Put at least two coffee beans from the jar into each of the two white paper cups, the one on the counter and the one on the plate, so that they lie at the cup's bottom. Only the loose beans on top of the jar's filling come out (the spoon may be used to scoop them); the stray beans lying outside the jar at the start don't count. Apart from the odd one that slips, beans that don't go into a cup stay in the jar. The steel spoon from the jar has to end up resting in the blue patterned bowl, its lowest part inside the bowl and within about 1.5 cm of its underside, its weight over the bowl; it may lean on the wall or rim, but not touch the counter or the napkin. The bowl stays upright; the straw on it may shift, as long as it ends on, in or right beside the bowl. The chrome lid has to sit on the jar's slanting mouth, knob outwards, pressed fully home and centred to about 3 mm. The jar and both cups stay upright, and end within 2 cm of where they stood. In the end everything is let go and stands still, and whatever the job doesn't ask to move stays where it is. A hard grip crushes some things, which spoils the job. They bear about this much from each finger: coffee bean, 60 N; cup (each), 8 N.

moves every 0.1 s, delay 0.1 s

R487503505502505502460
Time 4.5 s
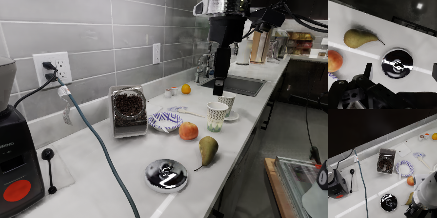C523 R533537366500600496472496404088e648454338

R473506511504511504460
R451511519508520506460
R436515527511526508460
R425517532512529508471
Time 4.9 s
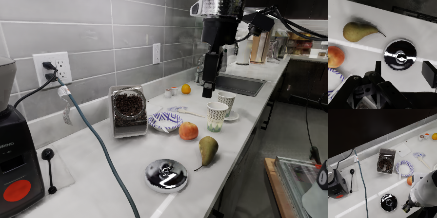C523 R526538368494600500462497408058e644452338

R419517534512531508481
R416516535512532508491
R415516535512532509500
R415516536512532510500
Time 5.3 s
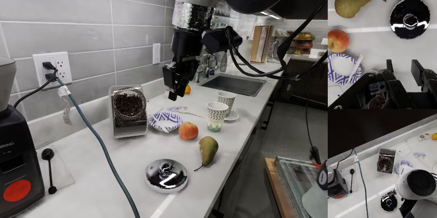C523 R506543377487598516436504424034e627449339

R416517537511532510500
R424517541510531510500
R431518545509529510500
R445518550508526509500
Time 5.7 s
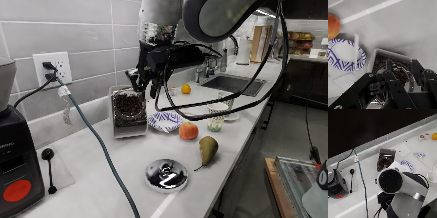C523 R486549388486594532415505448034e607449346

R456518552508523509500
R468514546506518507500
R475510540505514506500
R482504526503509504500
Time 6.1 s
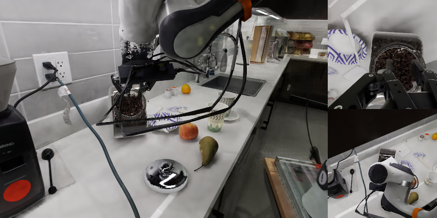C523 R476555401488590542405503468034e593453354

R487499515502505503500
R490497508501502503500
R493496505
R494496504
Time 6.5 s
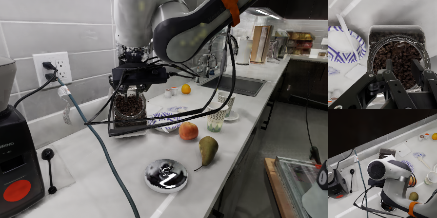C523 R473556405489589544404501473034e590454357

R494496504
R495497504
R496498503
R498500502
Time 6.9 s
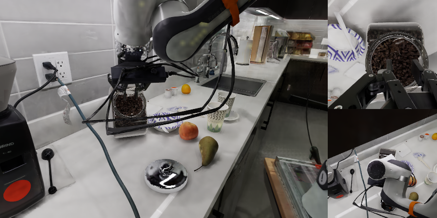C523 R472555406487588545404500473034e590454357

R499501501
hold
hold
hold
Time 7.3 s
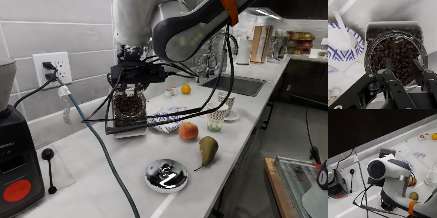C523 R472555407487588545404500473034e589454357

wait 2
R499506502
R499512505
R497521508
R496529511500501501500
R496534513
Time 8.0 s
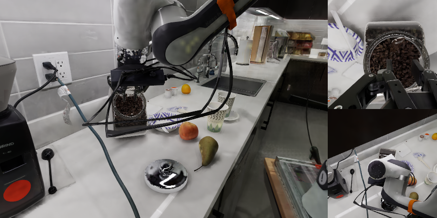C523 R471558408487588545404499473034e588455358

R496536513499500502500
R496530510
R497524508
R498518505
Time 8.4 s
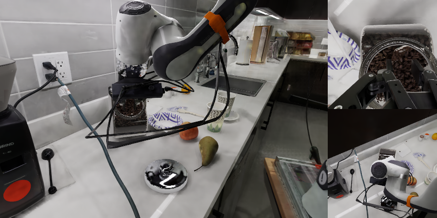C523 R470568412486588545404498474034e583458362

R498514503
R498512503
R498511503
R498509503
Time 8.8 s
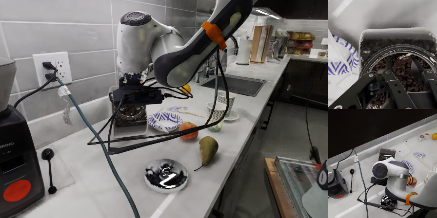C523 R470573413486588544404498473034e581460363

R498507502
R498505500
R499502500
R499501499
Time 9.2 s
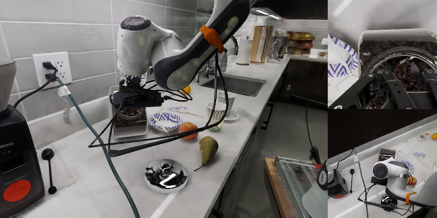C523 R470575414486588545404498474034e580460364

hold
hold
hold
hold
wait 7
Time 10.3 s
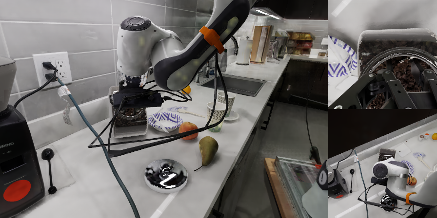C523 R470575414485588545404497474034e580460364

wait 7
R500500498500500500467
R500500498500500500467
R500500499500500500471
R501500501500501500476
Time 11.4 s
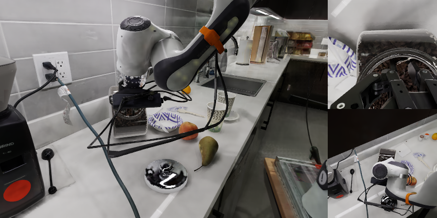C523 R469575414485588545404497473024e579460364

R501500501500501500476
R501500501500501500476
hold
hold
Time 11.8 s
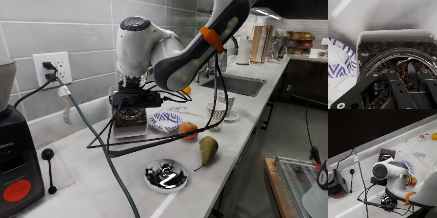C523 R469575414485588545404497474024e579460364

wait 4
R500500503501495499490
R500500504501491498490
R499500504502488497490
R499499505501487498490
R499499505501490499490
R500499504500492500490
